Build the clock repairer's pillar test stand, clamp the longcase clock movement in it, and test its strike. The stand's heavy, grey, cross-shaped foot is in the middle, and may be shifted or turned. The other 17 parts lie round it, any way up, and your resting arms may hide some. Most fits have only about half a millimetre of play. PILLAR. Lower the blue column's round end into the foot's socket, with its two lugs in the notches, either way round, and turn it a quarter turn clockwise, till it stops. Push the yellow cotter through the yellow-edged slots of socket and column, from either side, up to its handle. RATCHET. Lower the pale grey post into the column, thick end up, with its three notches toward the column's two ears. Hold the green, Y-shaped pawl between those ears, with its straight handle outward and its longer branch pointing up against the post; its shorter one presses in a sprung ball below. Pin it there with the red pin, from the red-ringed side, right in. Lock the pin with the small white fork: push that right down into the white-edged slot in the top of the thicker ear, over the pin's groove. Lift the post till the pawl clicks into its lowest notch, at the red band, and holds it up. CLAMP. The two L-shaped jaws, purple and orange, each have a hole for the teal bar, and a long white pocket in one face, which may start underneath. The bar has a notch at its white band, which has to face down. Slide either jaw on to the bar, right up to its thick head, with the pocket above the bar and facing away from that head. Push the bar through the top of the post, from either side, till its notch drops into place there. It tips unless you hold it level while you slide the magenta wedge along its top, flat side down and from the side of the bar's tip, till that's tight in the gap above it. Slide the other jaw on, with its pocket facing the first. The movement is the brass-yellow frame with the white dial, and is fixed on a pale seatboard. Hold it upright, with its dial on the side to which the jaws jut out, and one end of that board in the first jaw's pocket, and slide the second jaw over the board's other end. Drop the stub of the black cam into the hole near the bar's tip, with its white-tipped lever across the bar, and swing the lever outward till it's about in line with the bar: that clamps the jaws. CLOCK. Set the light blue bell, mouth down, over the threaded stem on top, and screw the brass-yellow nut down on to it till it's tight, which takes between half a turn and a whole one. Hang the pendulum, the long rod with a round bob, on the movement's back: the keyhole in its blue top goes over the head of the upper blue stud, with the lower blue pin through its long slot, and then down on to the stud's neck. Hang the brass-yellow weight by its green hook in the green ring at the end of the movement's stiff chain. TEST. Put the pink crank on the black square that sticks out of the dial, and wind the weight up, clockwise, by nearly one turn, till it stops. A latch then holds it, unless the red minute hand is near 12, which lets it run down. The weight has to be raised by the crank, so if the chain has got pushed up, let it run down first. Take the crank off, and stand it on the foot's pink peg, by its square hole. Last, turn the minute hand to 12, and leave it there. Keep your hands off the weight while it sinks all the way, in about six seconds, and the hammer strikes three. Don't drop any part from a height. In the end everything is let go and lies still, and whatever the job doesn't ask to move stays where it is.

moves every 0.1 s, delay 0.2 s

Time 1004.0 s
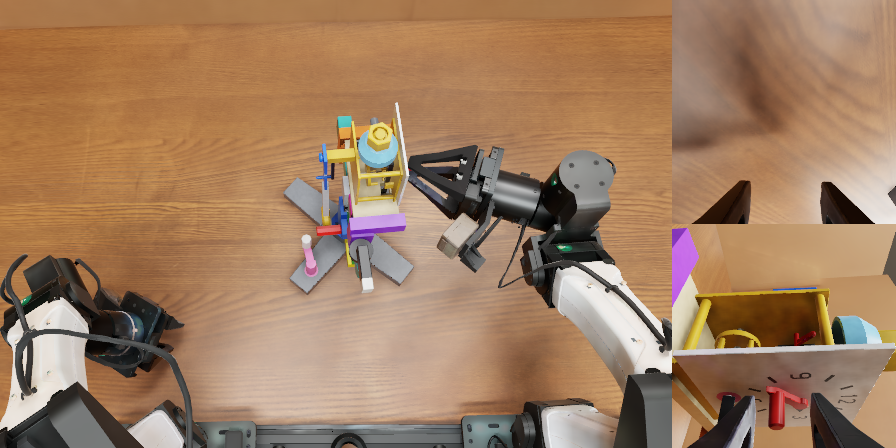C570 R522660328405500530501400505030 L439718284540591511539472588036

R499506503497500500500
R500505502
R500503501
hold
hold
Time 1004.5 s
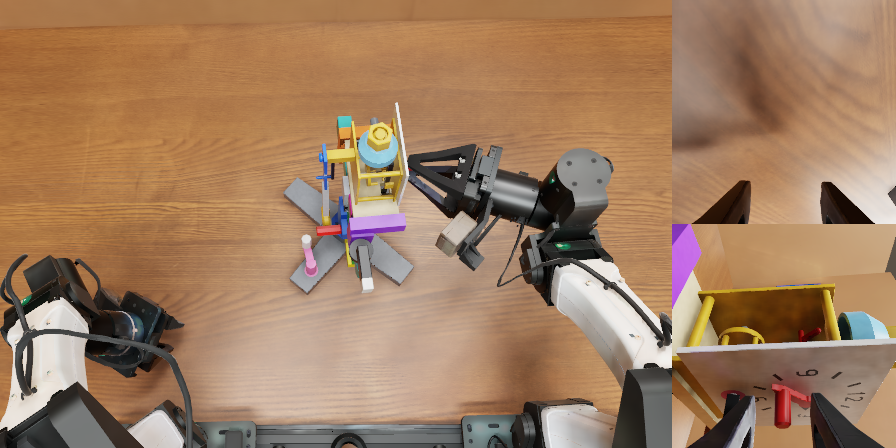C570 R522660328405501530501400506030 L439718284540591511539472588036

hold
R500500500499500500471
R500500500499500500471
R500500500500500500491
R500500499500499500494
R500500500500500500494
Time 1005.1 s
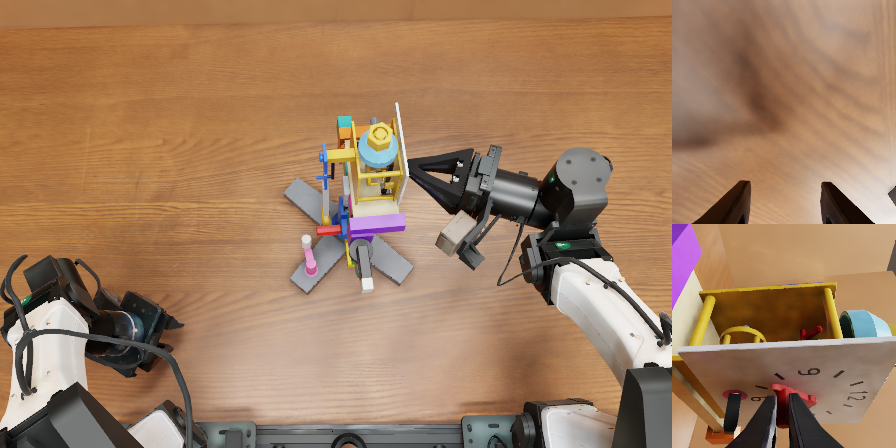C570 R522661328405501531501400507008 L439718284540591511539472588036

R500500500500500500494
R500500499496499500494
R500499498492499499494
R500499497489499499494
R501498496490500499494
R501498496490500499494
R501498496490500499494
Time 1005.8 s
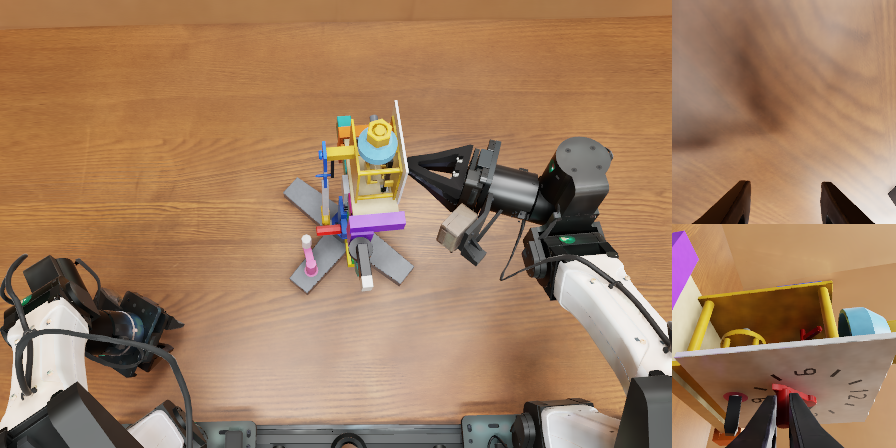C570 R522660329405504530500401515008 L439718284540591511539472588036

R501498496490500499494
R501498496490500499494
R501498497489500499494
R501498497489499498494
R501498497489499498494
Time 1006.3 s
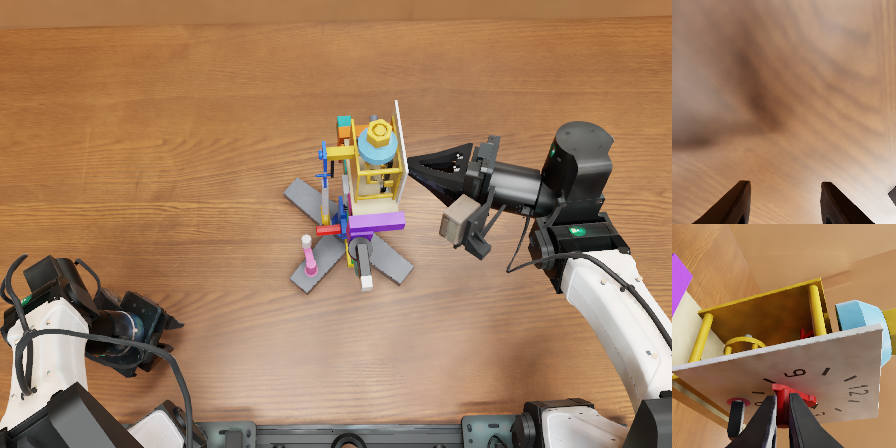C570 R522660328405512528499406534008 L439718284540591511539472588036

R501498497490499499494
R501499498489500499494
R501499498488500499494
R501499499488500499494
R501499500488500499494
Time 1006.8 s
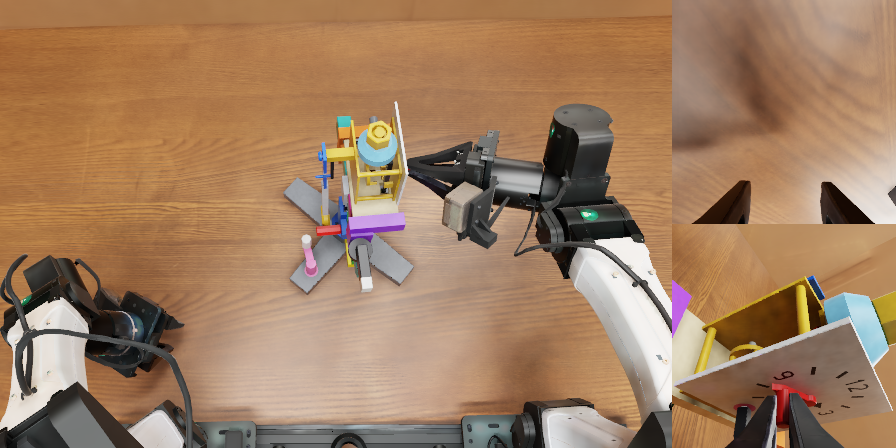C570 R522659327405520525496415552008 L439718284540591511539472588036

R501499500488499499494
R501499501487499499494
R501499501488499499494
R501499501488499499494
R501499501488499499494
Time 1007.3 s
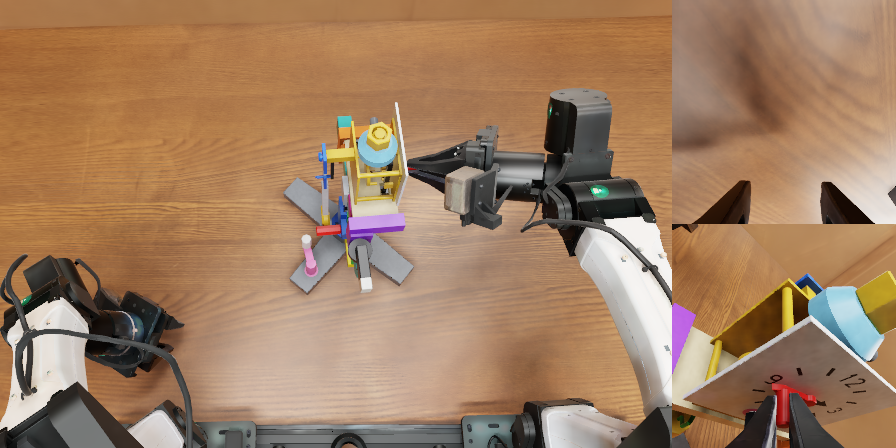C570 R522658327406527520495428569008 L439718284540591511539472588036

R501499501488499499494
R501499501488499499494
R501499501488499499494
R501498502488499499494
R501498502488499499494
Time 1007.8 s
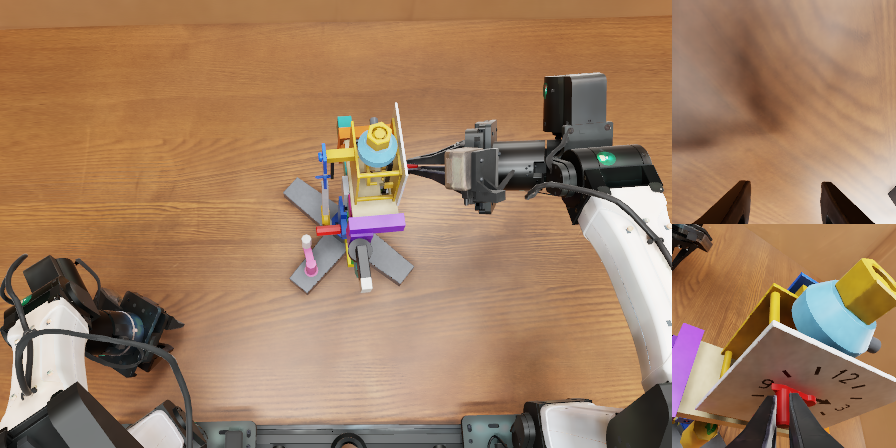C570 R522657327406532513493445583008 L439718284540591511539472588036

R501499503493499500494
R501500503
hold
hold
hold
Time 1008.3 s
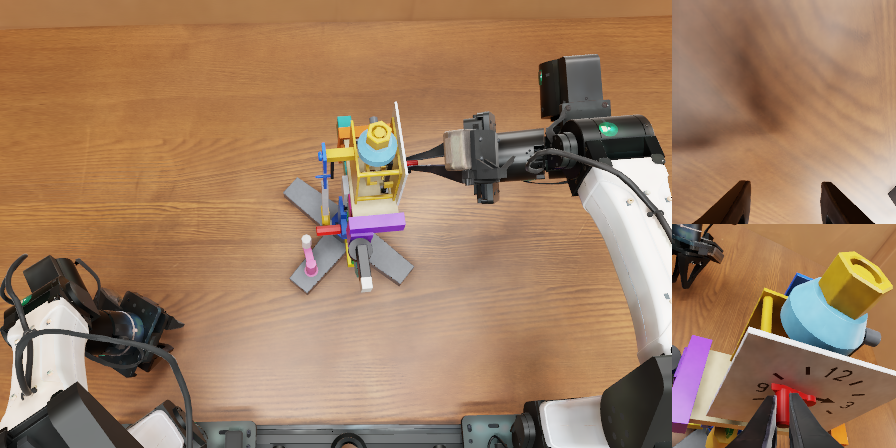C570 R522656327407535508492458590008 L439718284540591511539472588036

hold
hold
hold
hold
R500501499499500500524
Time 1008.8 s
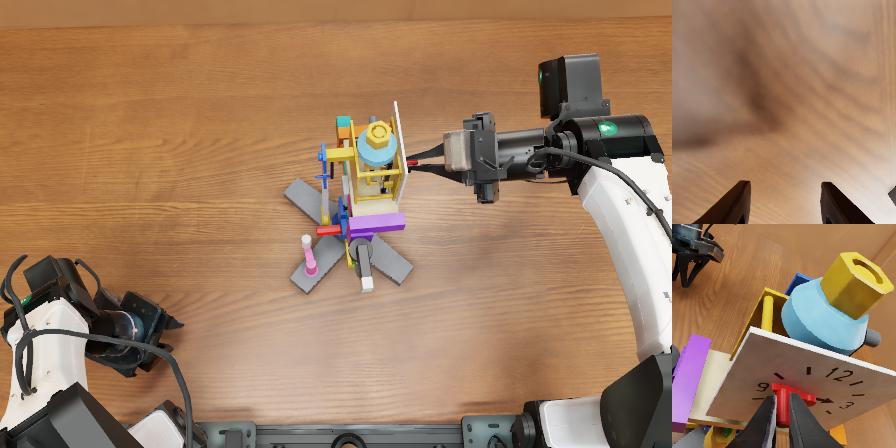C570 R522656327407535508491457590008 L439718284540591511539472588036

R499501499499500500524
R499500499499500500516
R500499498
hold
hold
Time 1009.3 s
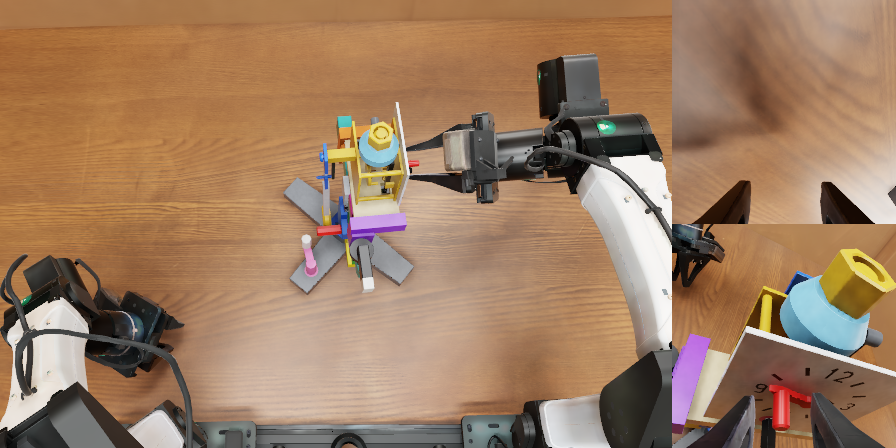C570 R522657327407535507491457590030 L439718284540591511539472588036

R501499499
R501498499502501500500
R501498500509501501500
R501499499515501502500
R501500496518501502500
R501499494519500502500
R501500494519500502500
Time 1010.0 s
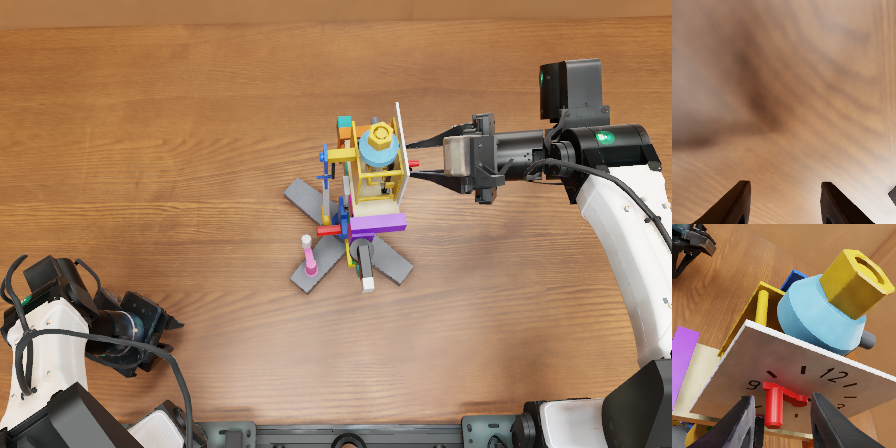C570 R522657328406533512492446584030 L439718284540591511539472588036

R501501494519500502500
R501501494519501503500
R501501494519501503500
R501502493517501502500
R501503494516500502500
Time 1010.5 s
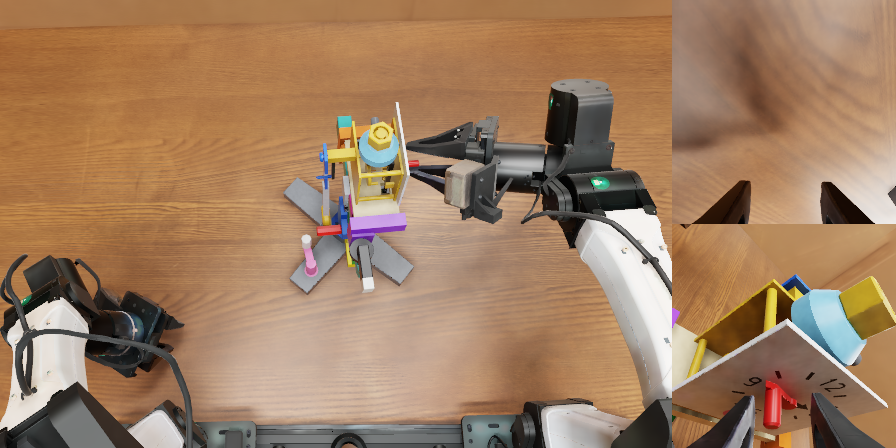C570 R522656329405524522494422562030 L439718284540591511539472588036

R501503495517500502500
R501503495517500502500
R501503494516501502500
R501503494516501502500
R501503495515501502500
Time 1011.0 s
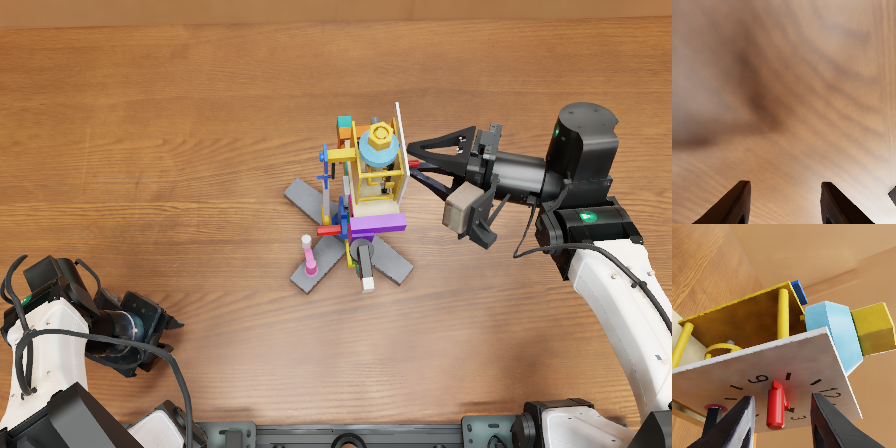C570 R522656329405513527497407536030 L439718284540591511539472588036

R501504496514501502500
R501505497514501502500
R501507498513501502500
R501510499512501502500
R501512500510502502500
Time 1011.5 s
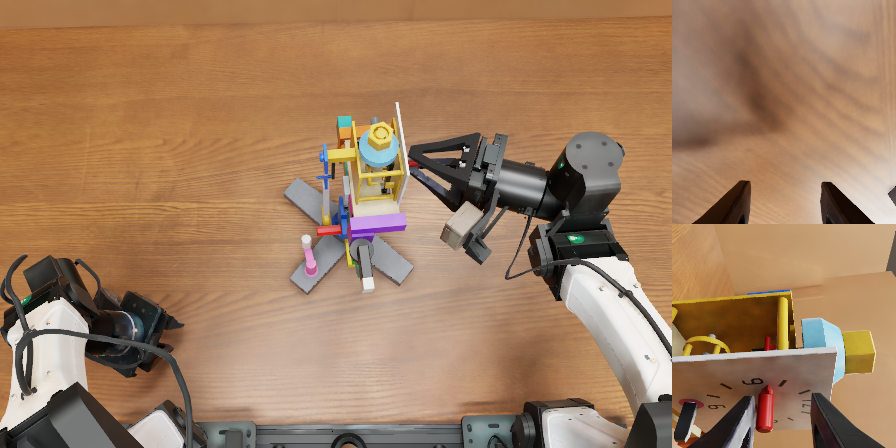C570 R522654328404502529501400507030 L439718284540591511539472588036

R501512500510502501500
R501511501511502501500
R501510502506502501500
R501511502
R502508501
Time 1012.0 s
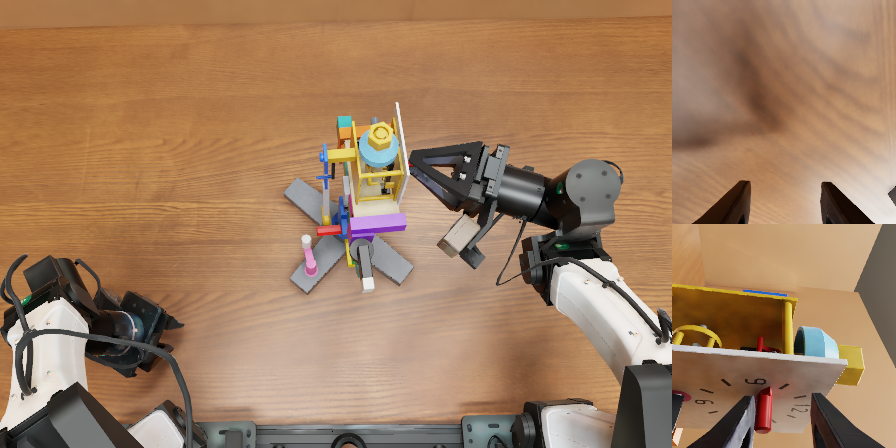C570 R522654327404493528503401485030 L439718284540591511539472588036

R502507501
R501507501
R501505501
R501503502
R501501502
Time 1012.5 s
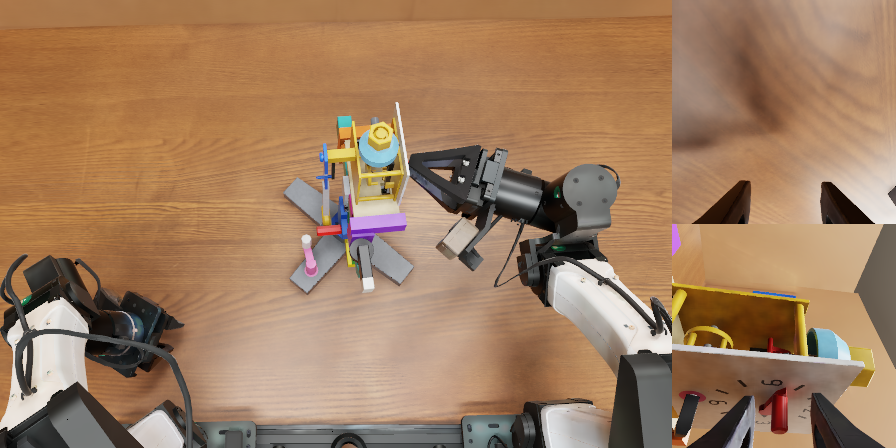C570 R522656327404493528503401485030 L439718284540591511539472588036

R501500502
hold
hold
hold
hold
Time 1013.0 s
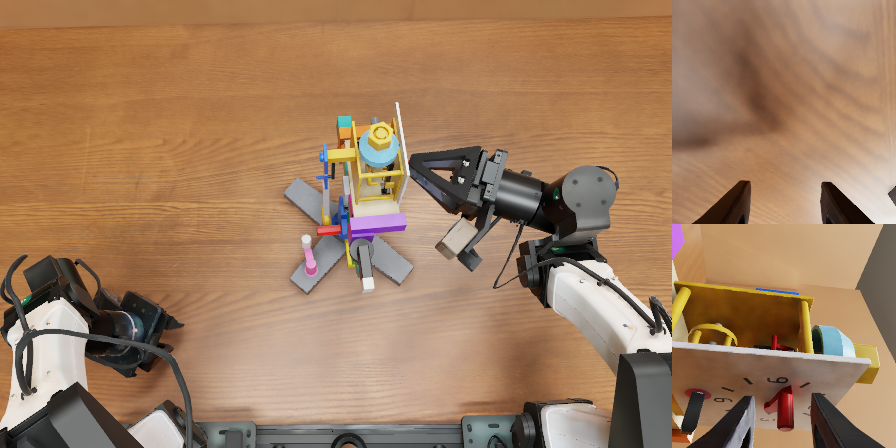C570 R522656327405492530503401485030 L439718284540591511539472588036

hold
R500500500500500500470
R500500500500500500470
R500500500500500500492
R500500500500500500494
R500500500500500500494
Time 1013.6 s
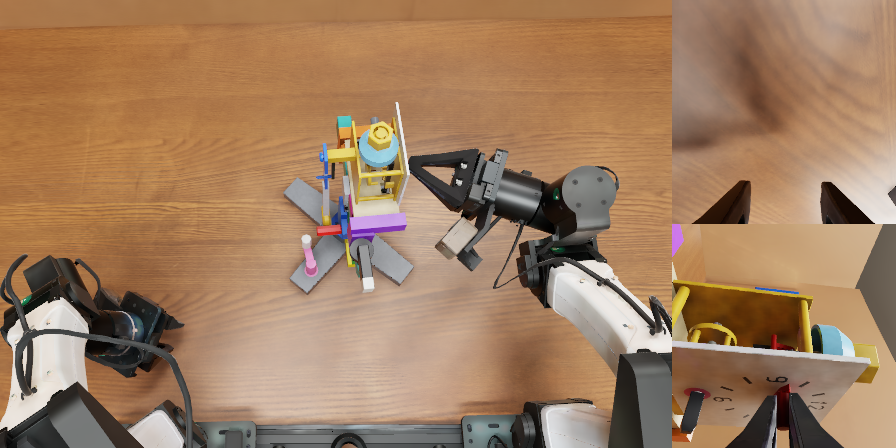C570 R522656327405492530503401485008 L439718284540591511539472588036

R500500500500500500494
R500500500497500500494
R501500501494499499494
R501499501491499499494
R500497500489499499494
R500497500488499499494
R500497500488499499494
R500497500488499499494
R500497500488499499494
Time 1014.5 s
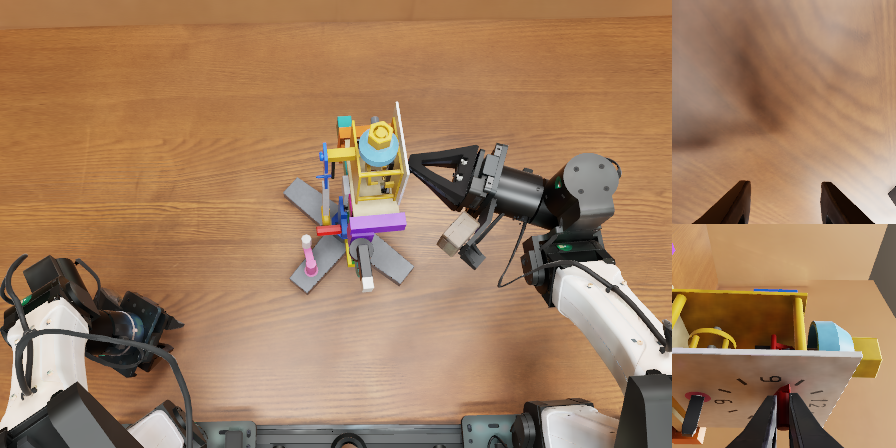C570 R522656328405497531502400497008 L439718284540591511539472588036

R500497501488499499494
R500498501488499499494
R500497500488498499494
R501498500488498498494
R501498500487499498494
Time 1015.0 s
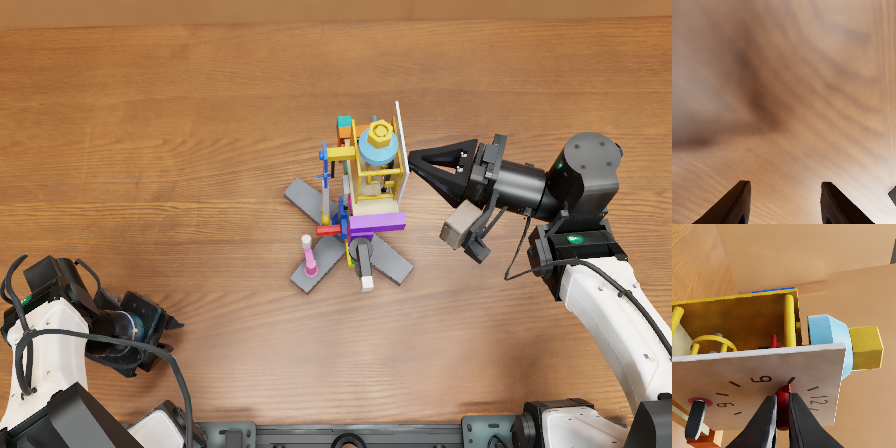C570 R522655328405504530501401516008 L439718284540591511539472588036

R501498501488499499494
R501498501488499499494
R501499502487499499494
R501499502487499499494
R501499503487499499494
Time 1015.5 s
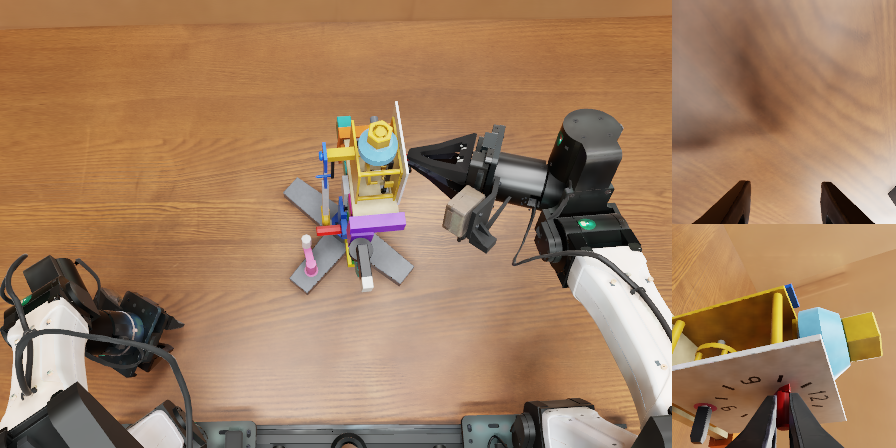C570 R522654329405511528499405533008 L439718284540591511539472588036

R501499503486499499494
R501499503486499499494
R501499503486499499494
R501499503486499499494
R501499503486499499494
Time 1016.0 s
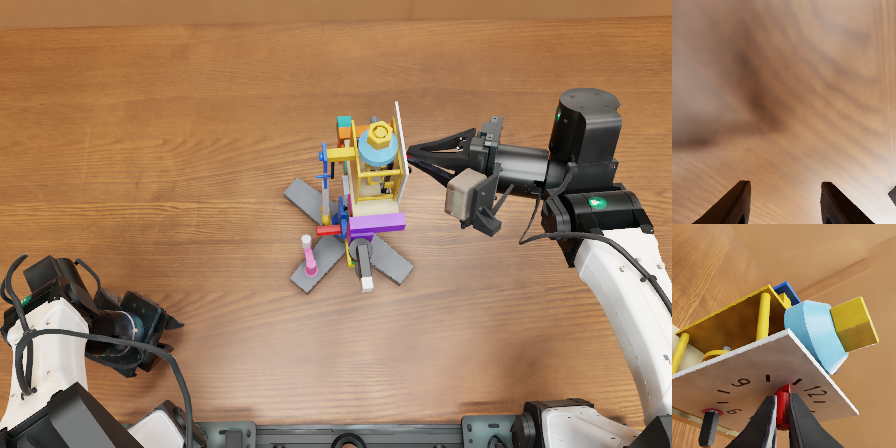C570 R522654329405519525496414551008 L439718284540591511539472588036

R501499503486499499494
R501500504485499499494
R501500504485499499494
R501500504485499499494
R501500504486499499494
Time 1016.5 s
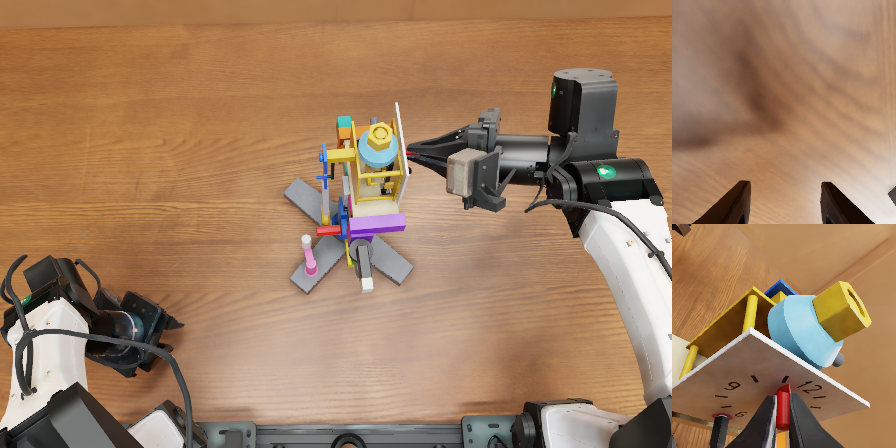C570 R522653330406527519494429570008 L439718284540591511539472588036

R500500504486499499494
R500500505485499499494
R500501505485500499494
R500501505485500499494
R500501503489500499494
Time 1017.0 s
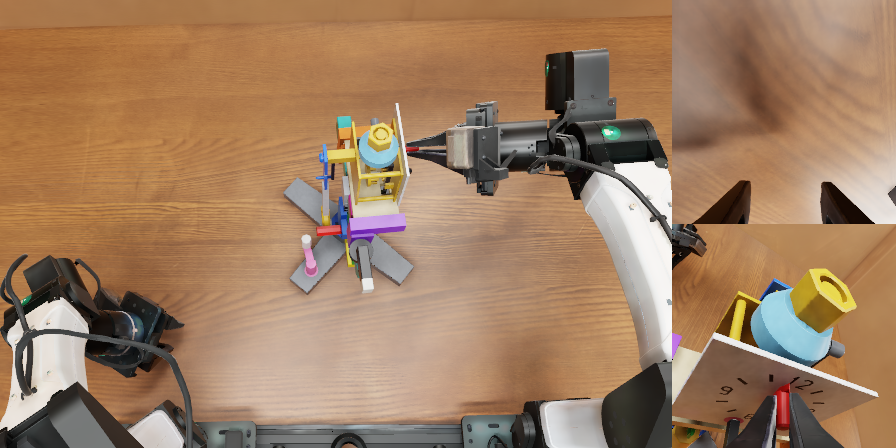C570 R522653331406532512492446584008 L439718284540591511539472588036

R500501503494500499494
R500501502
hold
hold
hold
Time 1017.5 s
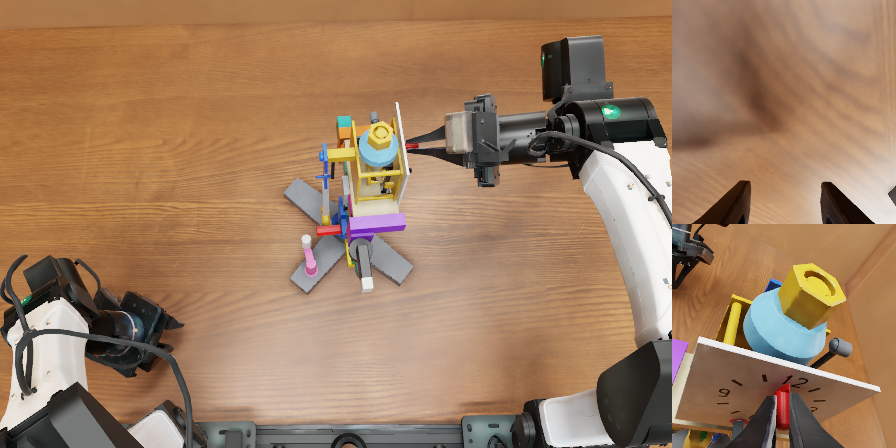C570 R522653331406534509492455589008 L439718284540591511539472588036

hold
hold
hold
hold
hold
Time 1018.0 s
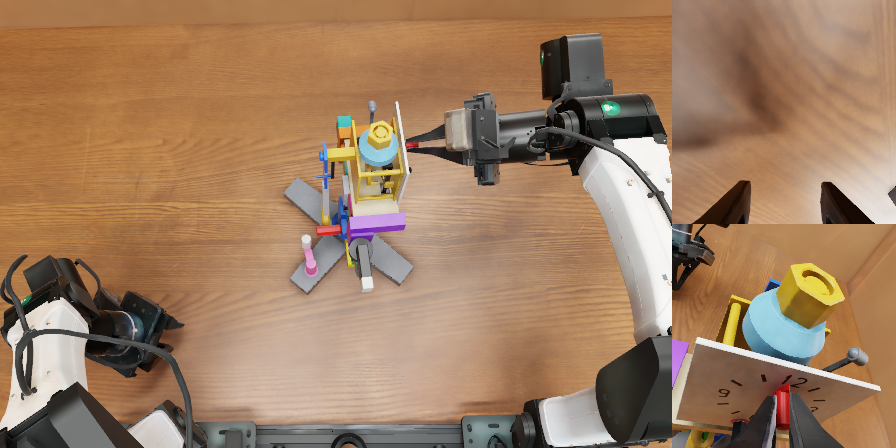C570 R522653331406534508492457590008 L439718284540591511539472588036

R500501500500500500517
R500501499500500500517
R500500499500500500513
R499494496
R499492495502499503500
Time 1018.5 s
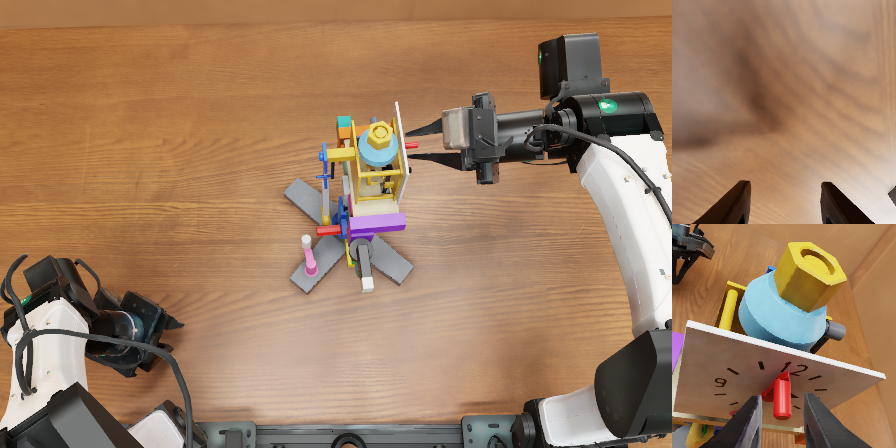C570 R522655332407537508492458590023 L439718284540591511539472588036

R499492495502499503500
R501493494
R502492495
R512491496
R520489498
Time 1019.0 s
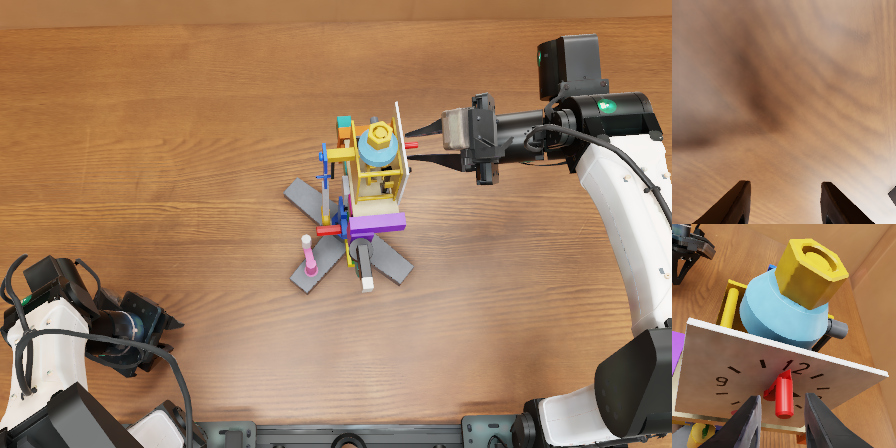C570 R522655332407536508492459591024 L439718284540591511539472588036

R524486504506500501500
R517487508509499501500
R513492509509499501500
R512493508508499501500
R513492508506499502500
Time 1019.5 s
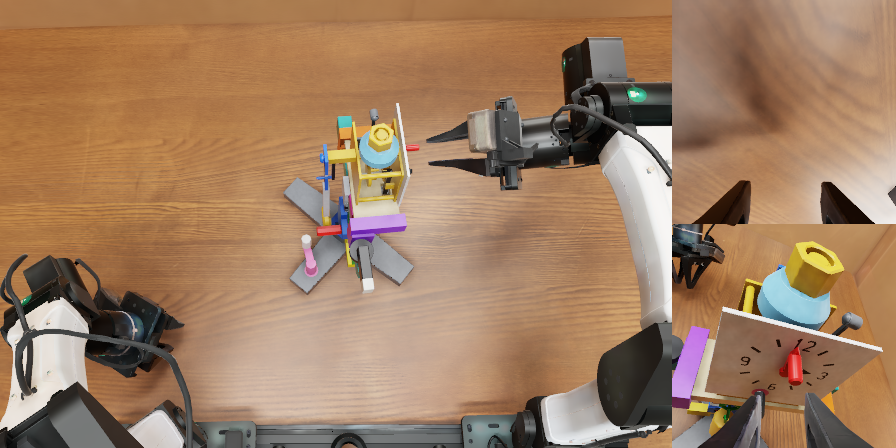C570 R528653329407536507492463593024 L439718284540591511539472588036

R512492509506499502500
R512493509507500501500
R511493508507500501500
R512493507506500501500
R509494508505500501500
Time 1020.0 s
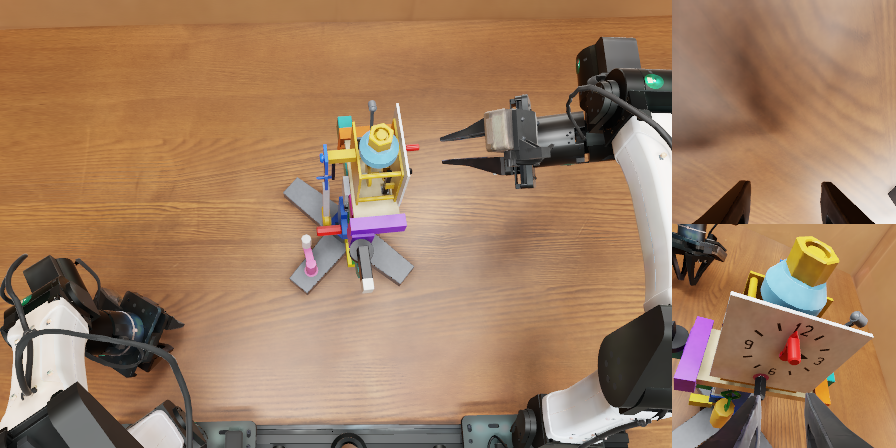C570 R532652329407536506491461592024 L439718284540591511539472588036

R507496509505500501500
R504496508505500501500
R504496507504501501500
R503496507503501501500
R503496507503501501500
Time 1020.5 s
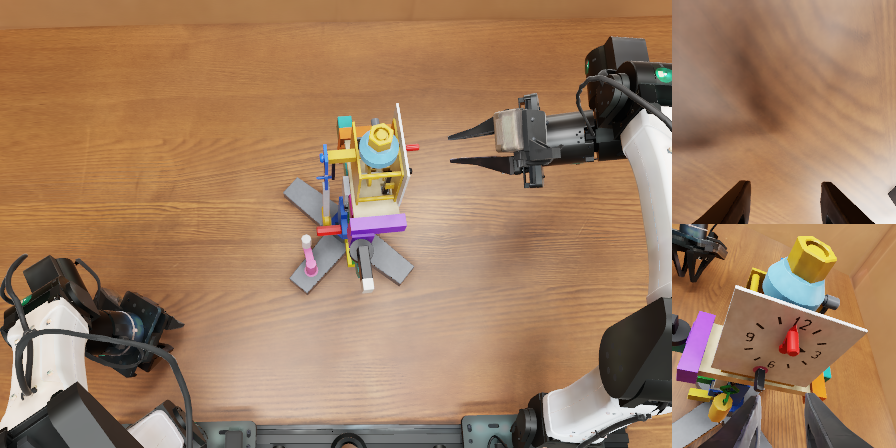C570 R534652329407536506490459591024 L439718284540591511539472588036

R503496506
R502498504
R501499503
hold
hold
